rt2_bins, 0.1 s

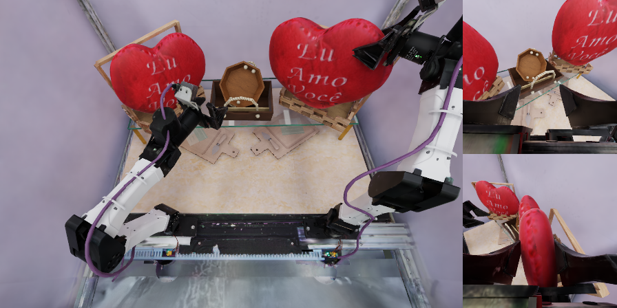R 396 -292 507, 70 72 -4, 72 -70 4, 65. L 334 127 349, 84 -54 4, -54 -83 13, 89. Camera -135 38 863, 48 4 -88, 2 -100 -4

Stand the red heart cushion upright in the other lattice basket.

0 133 124 127 127 127 127 170 130 131 128 132 129 132 1
